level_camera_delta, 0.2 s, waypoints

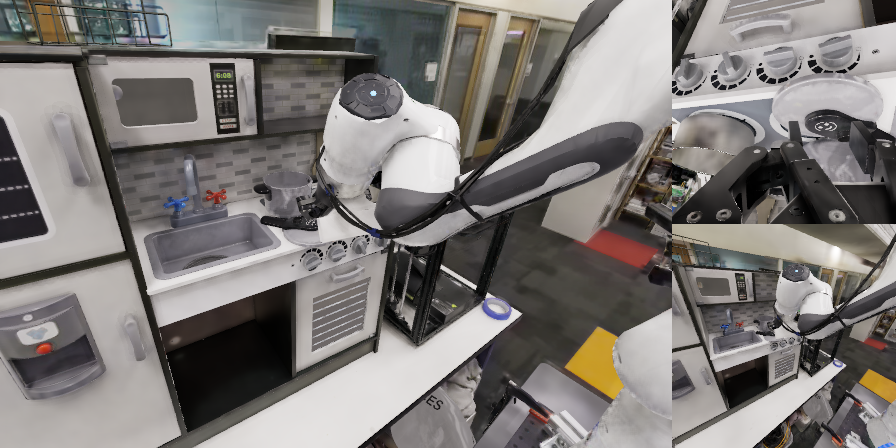R 2 324 609, -12 79 61, -95 8 -30, 40. Camera 931, 3 49 87, 100 -5 0

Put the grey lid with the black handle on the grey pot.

R466498530507508505501
